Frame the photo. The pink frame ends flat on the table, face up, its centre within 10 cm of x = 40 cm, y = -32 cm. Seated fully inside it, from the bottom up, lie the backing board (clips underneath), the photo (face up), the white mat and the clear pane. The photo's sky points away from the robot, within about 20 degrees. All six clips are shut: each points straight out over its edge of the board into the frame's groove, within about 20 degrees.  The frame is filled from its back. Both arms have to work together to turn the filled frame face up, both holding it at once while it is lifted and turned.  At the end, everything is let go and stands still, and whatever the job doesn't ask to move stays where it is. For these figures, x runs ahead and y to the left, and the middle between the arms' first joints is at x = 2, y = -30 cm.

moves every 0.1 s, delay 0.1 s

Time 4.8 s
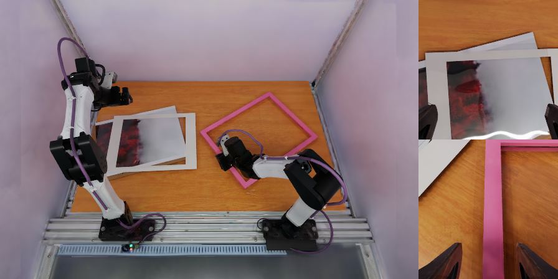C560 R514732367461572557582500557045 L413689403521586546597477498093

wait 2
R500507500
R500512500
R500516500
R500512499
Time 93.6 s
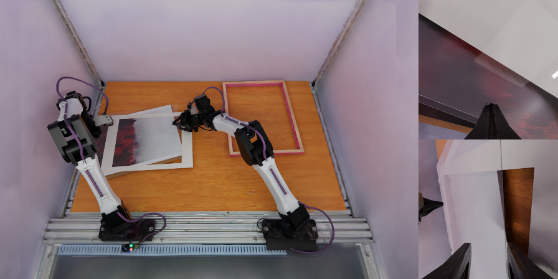C560 R461736407414550510550586498030 L372741392500600501560501420000

R493492490500494506500 L499505498
R493493490500494506500 L499505497
R494493490500495504500 L499505498
R494494491500495503500 L499505497
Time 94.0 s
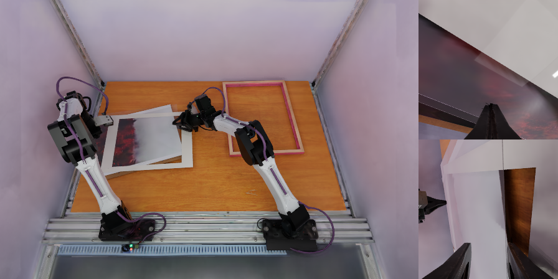C560 R461735407412547509548588499030 L372741392500600501560501420000

R494495491500496502500 L499505498
R495495492500497502500 L499505498
R495496494 L500505498
R496497495 L500505498
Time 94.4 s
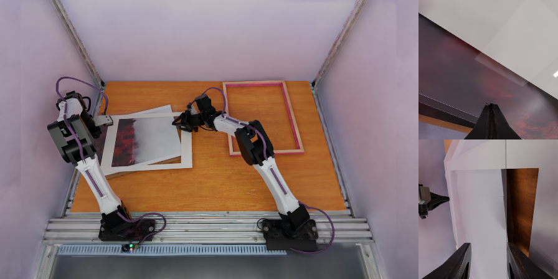C560 R461735406411545507545589500030 L371741392500600501560501420000

R496496497 L500505498
R496497497 L501505498
R497497498 L501505498
R497497498 L501505498
R497497498 L501505498
R497497498 L501505498
R498497499 L501505498
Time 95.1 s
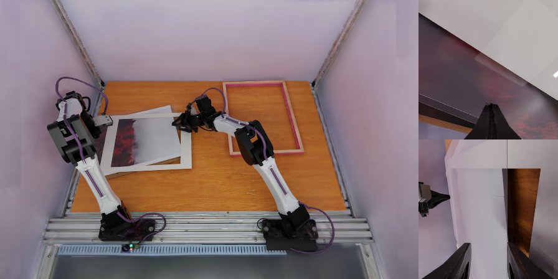C560 R460735405411545506545589500030 L371741392500600501560501420000

R498497500 L501505498
R500497501 L502505498
R501497502 L503505499
R501497502 L503505499
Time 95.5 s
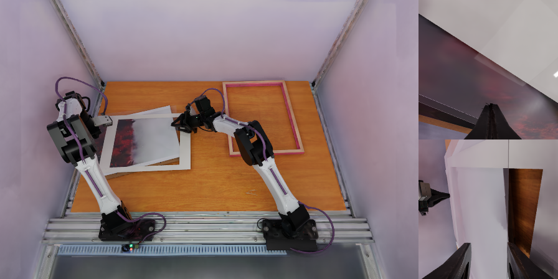C560 R460735405411545505545589501030 L370741392500600501560501420000

R501497502 L503505499
R501498502 L503505499
R501497502 L503505499
R501498502 L503505499
R501498502 L503505499
R501496502500501502500 L503505499
R501494502500501505500 L503505499
R501488502499501509500 L503505499
R501482502500500512500 L503505499
R501475503500499515500 L503504499
R502470504500499516500 L502504499
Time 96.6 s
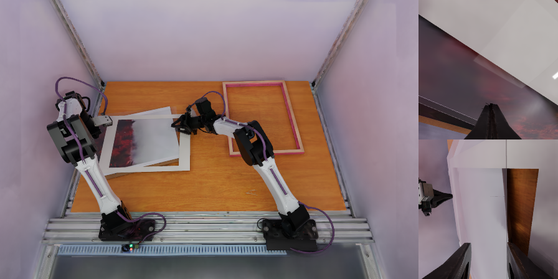C560 R460736404409541506541591498030 L370741392500600501560501420000

R502470505501499514500 L502504499
R503471507502499515500 L503504499
R503472508503499517500 L503504498
R502477508503499514500 L504504498
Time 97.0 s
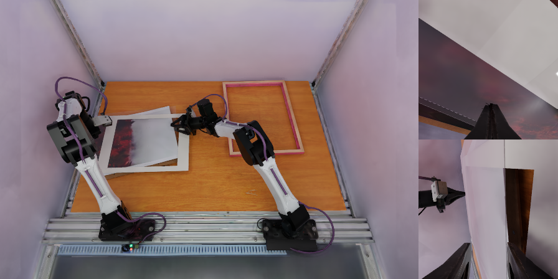C560 R459733403405531505531595496030 L370740392499600501560501420000

R500482508503500510500 L504505498
R498488508502500507500 L504505498
R496494507501500505500 L505505498
R495497507501500503500 L505505498
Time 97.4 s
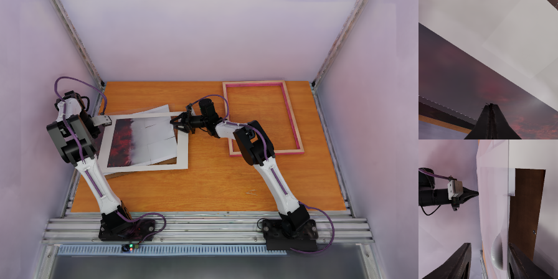C560 R458728404403523506523597498030 L370740392499600501560502420000

R493500507 L505506498
R500505512 L505506498
R509512519499504500500 L505506498
R515516523499506499500 L505506498
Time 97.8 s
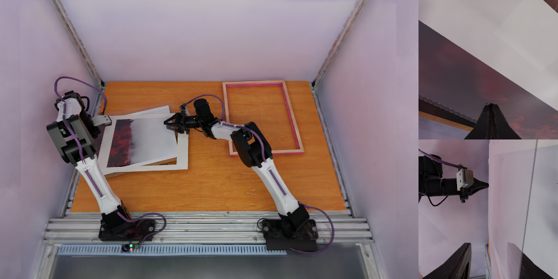C560 R452723399402519501519598501030 L370740392499600501560502420000

R516517524499506499500 L505506498
R516517524499506498500 L506506498
R516517524499506498500 L506506498
R514517521499506498500 L505506498
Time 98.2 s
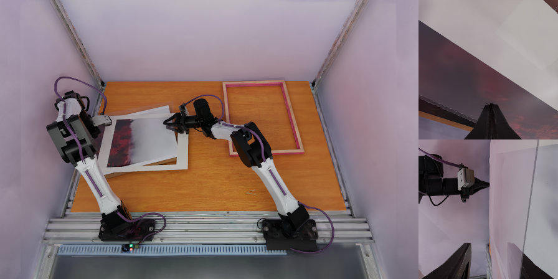C560 R452723399402519500519598501030 L370740392499600501560502420000

R513515519499506498500 L505506498
R512510516499505498500 L505506498
R508503513500504499500 L505506498
R504498508501503499500 L504506498
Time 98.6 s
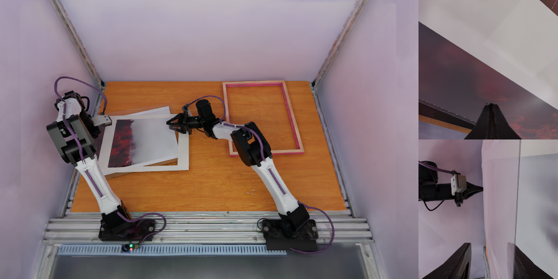C560 R455728403402520502520598498030 L370740392500600501560501420000

R500499503 L504506498
L504506498
R498501499 L504505499
R498501498 L504506498
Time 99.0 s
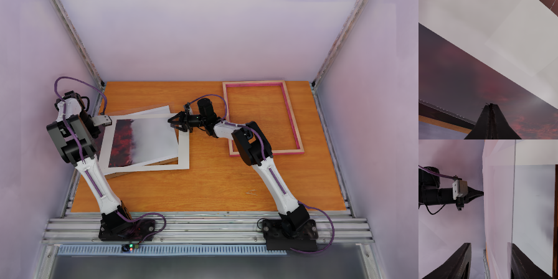C560 R456727405402520504520598499030 L370740392500600501560501420000

R498500498 L503506498
R498499497 L504506498
R498498497 L503506499
R498498497 L503506498
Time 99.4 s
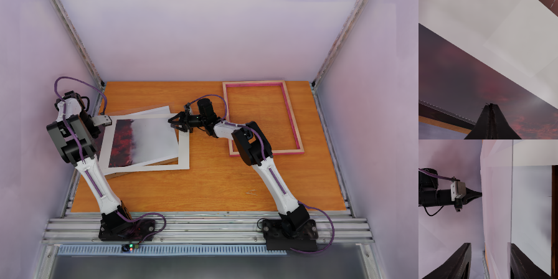C560 R456728405402521505521598498030 L370740392500600501560501420000

R498498497 L503505499
R498498498 L503505498
R499498498 L503505498
R500498499 L503506498
R500498499500500501470 L503506498
R500498500500500501470 L503506498
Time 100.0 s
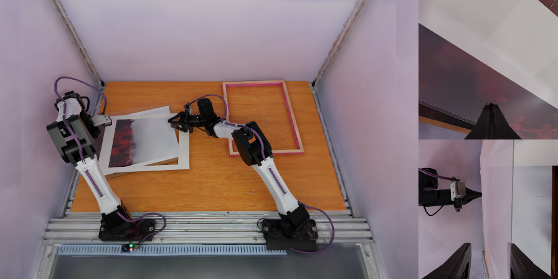C560 R456728405402521505521598498023 L370740392500600501560501420000

R500498499500500501484 L504506499
R500502499 L504505498
R500502499 L504505498
R500502499 L504505498
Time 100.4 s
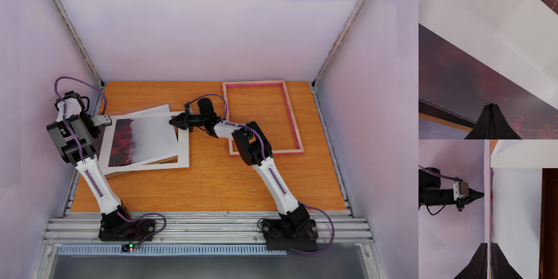C560 R456727405402519505519598500002 L370740392500600501560501420000

R500502499 L502505499
R500502499 L500505500
R500498499 L501490500
R499493499 L501475500
R499491499 L501471499
R498476499498500501499 L501453500
R497460498499501502499 L497435503502501503500
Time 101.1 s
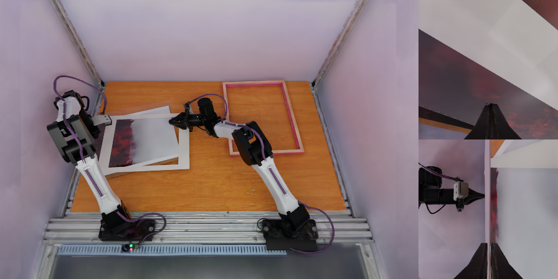C560 R456726405402519505519598501002 L372739390504600497560495420000

R507452494499504502499 L498434506504494505500
R518449489500508502499 L503445501505487505500
R523458489500509501499 L507461494503485504500
R529467489502511503499 L507462495504482505500
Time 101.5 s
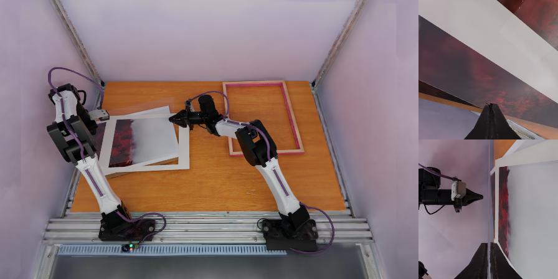C560 R458718402402520509520598497001 L373731390505600494563492423000

R534472490504512504499 L504455499507481507500
R540480487504514504499 L503449502510479509500
R544478490505516504499 L504448502510478509500
R546472495507517505499 L504449502510477509500
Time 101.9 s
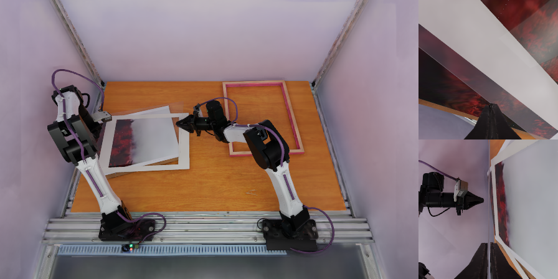C560 R468716394404524517522597492001 L377730386508599489575487435000

R545471498507517506499 L503453504510478509500
R546473499508518506499 L504455501510477509500
R546476497508519506499 L505455500510476509500
R539478498507517505499 L503455503510478509500
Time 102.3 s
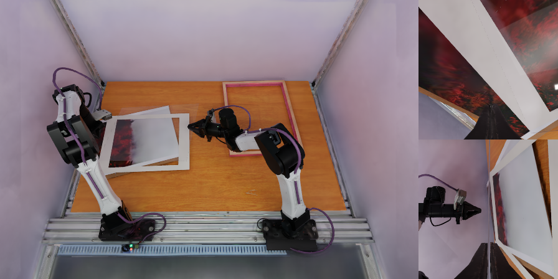C560 R481713390408524532522597489001 L381727383507599489586488450000

R539478498508518505499 L503454505511477510500
R541476499508520505499 L504454504511475510500
R535479500508517505499 L502458502511479509500
R538479500507519505499 L498460506511485509500
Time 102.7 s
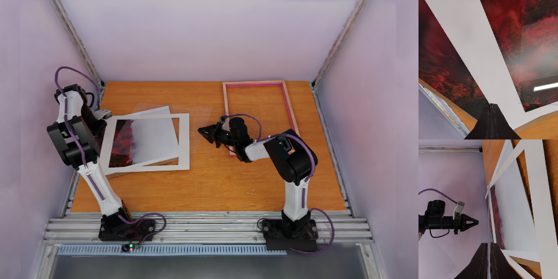C560 R492713385414525545521597487001 L385724381507599489594490468000

R540479501508520505499 L493463509512491508500
R547482497507523504499 L492466511511494508500
R550481497508525504499 L492467510511496508500
R549480500508526504499 L492467510511497508500
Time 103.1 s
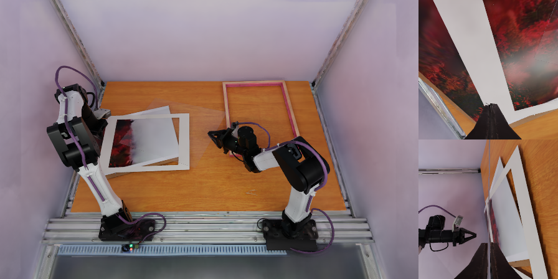C560 R503712381423525559520597485001 L386722380507599490597491476000

R548480502508527504499 L492468510511498507500
R547482504508527504499 L492472509510499507500
R547483504507527504499 L493481508507500505500
R545485504507526504499 L494491507504500504500
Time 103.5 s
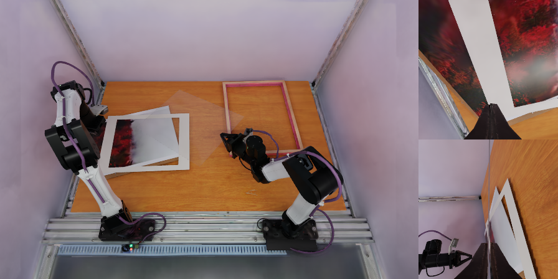C560 R516711379439524576518597484001 L385715381503600497598497478000

R544485503507526504499 L496498505
R542485504507526504499 L498502502
R542486503507527504499 L499503500
R541487502506527504499 L500503500
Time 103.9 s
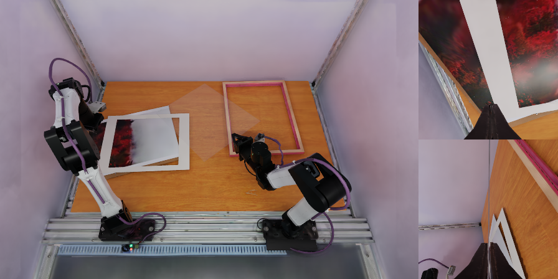C560 R528711379458524588516597481001 L383713383500600500598500479000

R540488500506526504499 L500503500
R540489500506526503499 L501503500
R540490499506526503499 L501503500
R531491500505521503499 L501503500
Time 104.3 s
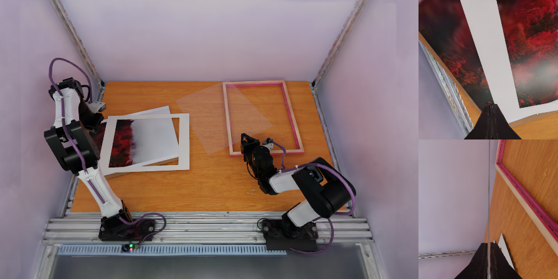C560 R538710378479522595513597480001 L383713383500600500598501479000

R528491499505519503499 L501503500
R525491499505518504499 L501502500
R524493498505517503499 L501502500
R520495498504514503499 L500503499
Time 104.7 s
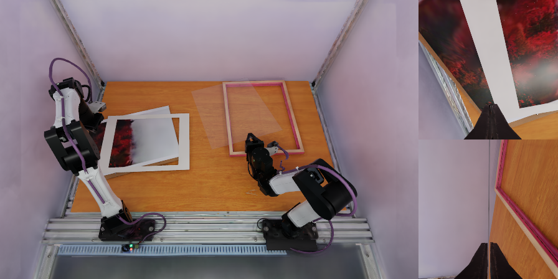C560 R544709378495520598510598480001 L383713383500600500598501478000

R519496498504513503499 L500502500
R517496498503512503499 L500502500
R517497497503512502499 L500502500
R516498497503511502499 L500502499
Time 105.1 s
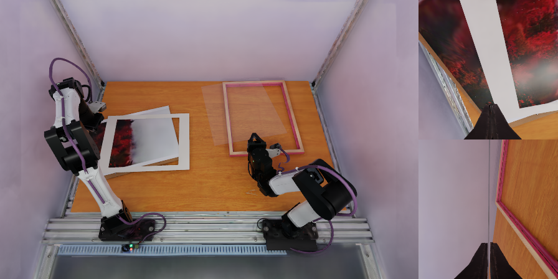C560 R548709378504519598508598481001 L383713383499600500598501478000

R516499497502511502499 L500502499
R515499498502510502499 L500502499
R511500498502508502499 L500502499
R508500498502506501499
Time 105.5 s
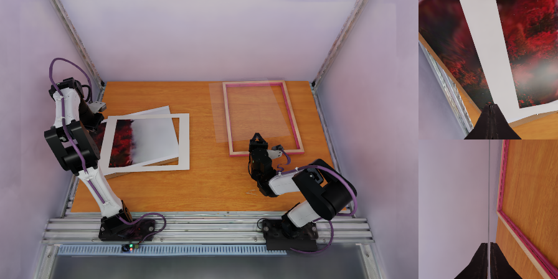C560 R551708377511518598506598481001 L383713383500600500598500478000

R506500498501504501499
R505500499501503501499
R505501499501503501499
R504501499501503501499
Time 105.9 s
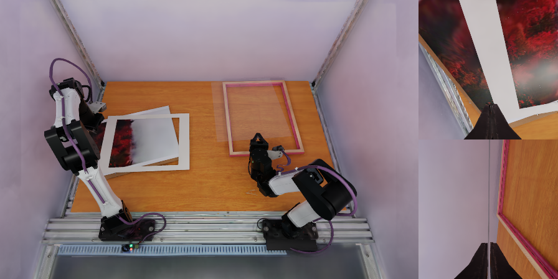C560 R552708377514517598506598482001 L383714383500600500598500478000

R503501499
R502501499
R501502499
hold
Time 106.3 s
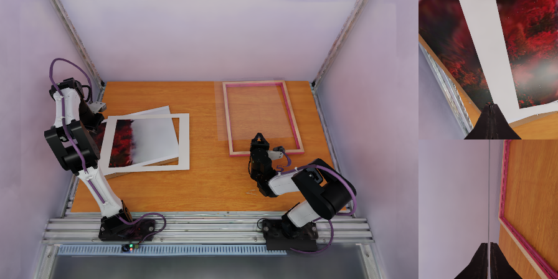C560 R553708377516516597504598483001 L383714383500600500598500478000

hold
hold
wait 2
R514501503499499499499
R528502506499498498499
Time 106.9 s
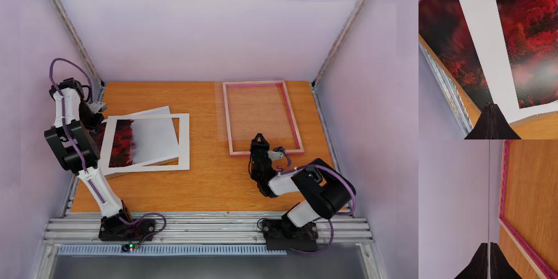C560 R553708377516517597504598483001 L383714383500600500598500478000

R540502508498497497499
R544497510499496497499
R532496510500493497499
R523500510500491497499
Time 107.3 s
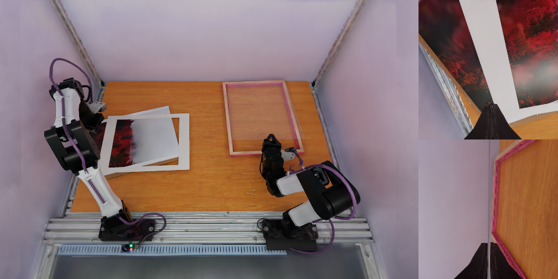C560 R568711378521520596504598479001 L383714383500600500598500478000

R508508507500490497499
R498511505501491497499
R492512504502492498499
R492507504504494498499
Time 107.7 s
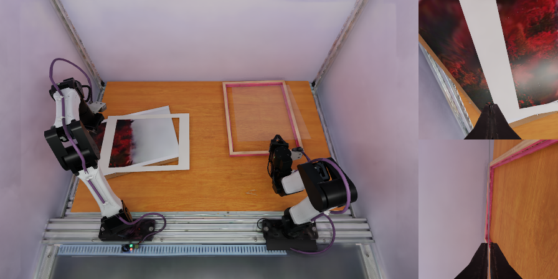C560 R574716379519523596506597476001 L383714383500600500598500478000

R494502504503495499499
R495499503502495499499
R491497502502496499499
R487496501501496498499
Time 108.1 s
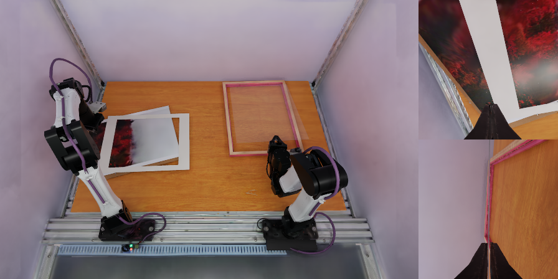C560 R573718380517521596506597478001 L383714383500600500598500478000

R485496502501497498499
R484495502501498498499
R489498502501499500499
R490500503
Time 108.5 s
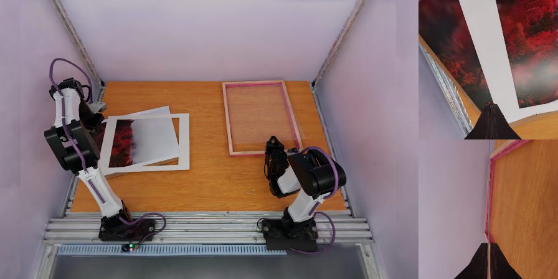C560 R570718379516520597507597478001 L383714383500600500598500478000

R493503504501499503499
R494505505501499505499
R495506505501499505499
R497507505500499506499
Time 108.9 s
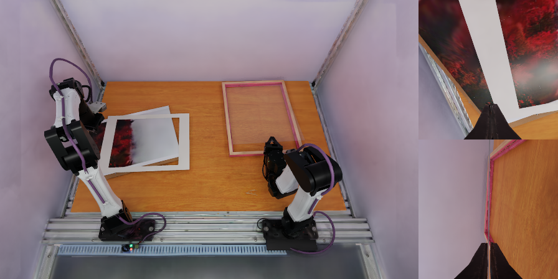C560 R569719379516520597506598479001 L383714383500600500598500478000

R501506506500499505499
R504505507499498503499
R503505506498498502499
R504504508498498501499
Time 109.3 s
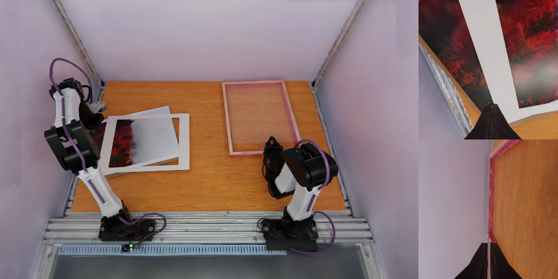C560 R569720380516519597502598481001 L383714383500600500598500478000

R502504510498498501499
R501504510498498501499
R499504512498498500499
R497504513498498500499
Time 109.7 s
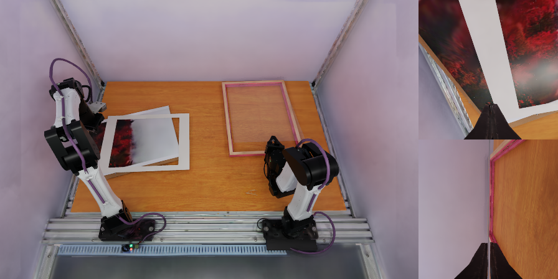C560 R571719381516519597501598481001 L383714383500600500598500478000

R496504514498498500499
R496503512497498500499
R497503509497498500499
R498504507497498500499
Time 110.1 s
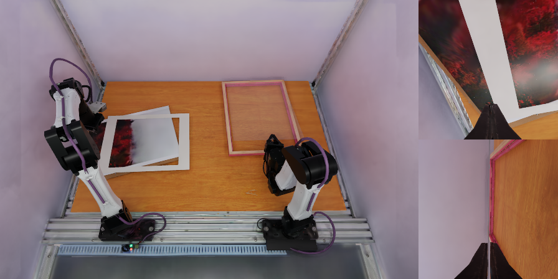C560 R570720383516519597501598481001 L383714383500600500598500478000

R498504506497498500499
R498504505497498500499
R498504505497498500499
R499504504497498500499
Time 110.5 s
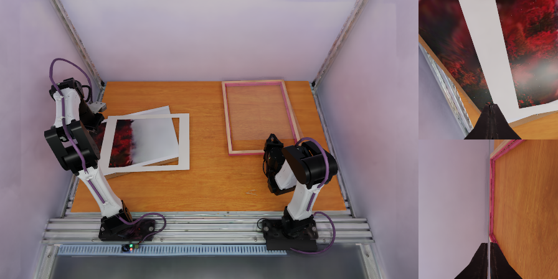C560 R570719383516519597501598481001 L383714383500600500598500478000

R499504503498498500499
R499504501
R498505499
R498505499
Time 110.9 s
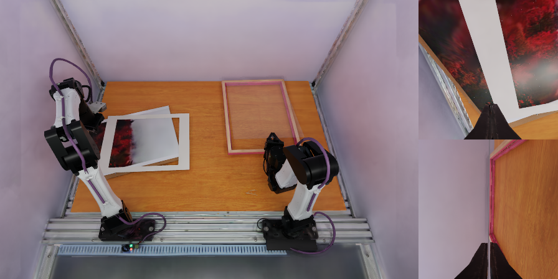C560 R570719385516519597501598481001 L383714383500600500598500478000

R498505499
R498504499
R498504499
R498504499
R498504499
R499504499
R499502496498498498499
R499501492498498498499
R498501490497498496499
R498502489497498495499
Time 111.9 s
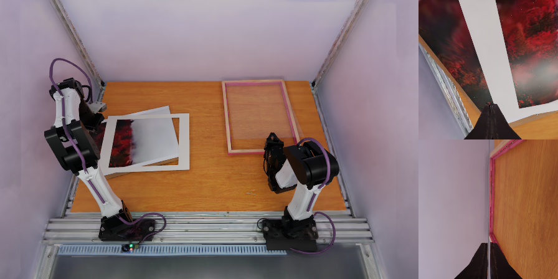C560 R570720384514520597501598480001 L383714383500600500598500478000

R496498490499499494499
R494497492499500494499
R493498492499500495499
R493500493498500496499
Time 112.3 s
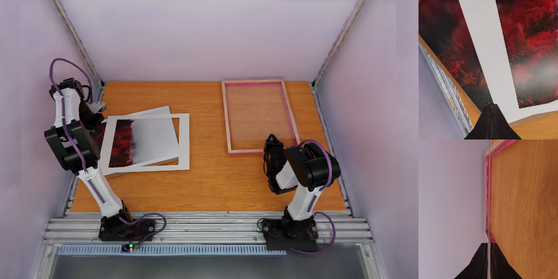C560 R569720383514522597501598478001 L383714383500600500598500478000

R497503494498501498499
R500504495498502499499
R503504497498502499499
R505504499498502499499
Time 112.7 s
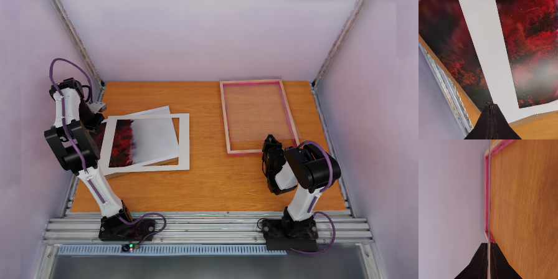C560 R568720383513522597501597478001 L383714383500600500598500478000

R506504499498502499499
R504504499
R504504499
R503504499
R503504499
R503504499
R503504499
R503504499
R503504499
R503504499
R503504499
R503503499
R503502499
R502502499
R502502499
R502502499
R502502499
R502502499
R502501499
R502502499
R501501499
R501501499
R501501499
hold
R501501501
R500501504501500500499
R500501504
R500501504
R499499502
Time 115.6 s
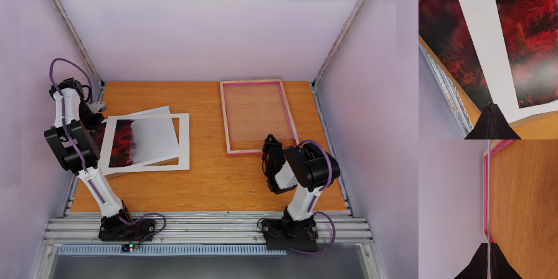C560 R568721383513523596501597477002 L383714383500600500598500478000

R499498502
R499498502
R499498502
R499498502
R499498501
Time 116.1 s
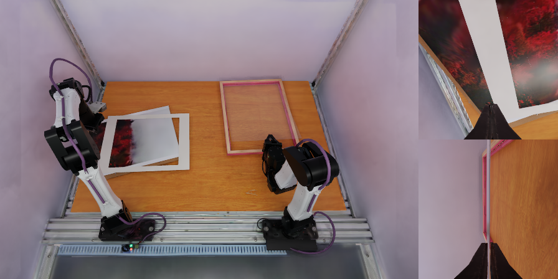C560 R568722384513523596500597477002 L383714383500600500598500478000

R499498501
R499498501
R499498501
R499498501
R499498501
R499502501493500499539
R498506501487500499539
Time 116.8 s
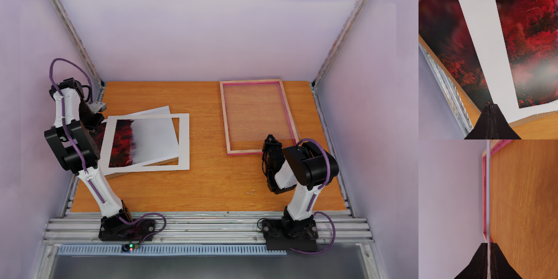C560 R568723383513525596501597475006 L383714383500600500598500478000

R498504503483500499530
R496492507486500502500
R496493508486500503500
R495500505483501504500
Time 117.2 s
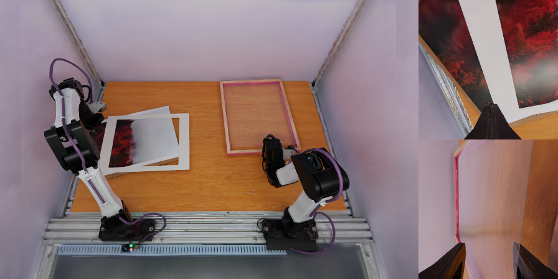C560 R569728383515545588507588454039 L383714383500600500598500478000

R495503504483501504500
R495501504483502505500
R495498505484502505500
R495496506485502505500
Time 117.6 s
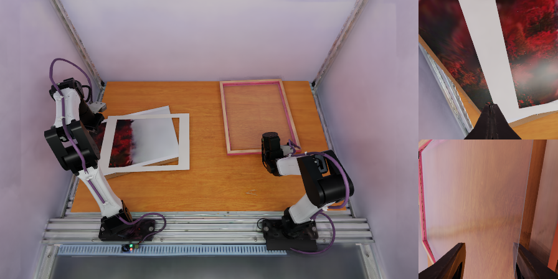C560 R569734382517565574509574433039 L383714383500600500598500478000

R495492501491502505500
R495490495496503505500
R496489489499503505500
R496488485500503505500
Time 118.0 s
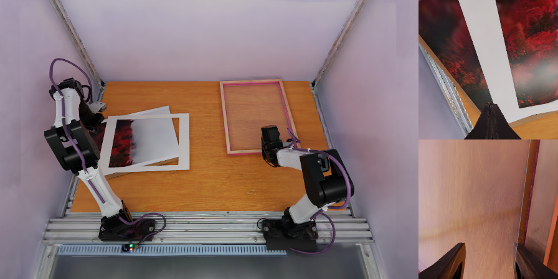C560 R569734381517575563509563423039 L383714383500600500598500478000

R495484485501502505500
R495482487502502505500
R495479490502502505500
R494475494503502505500
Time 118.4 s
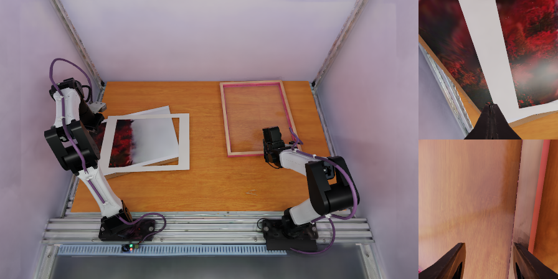C560 R570732376518579558508558419039 L383714383500600500598500478000

R493472497504502505500
R491467502506502505500
R490468509509502506500
R489473512510502506500
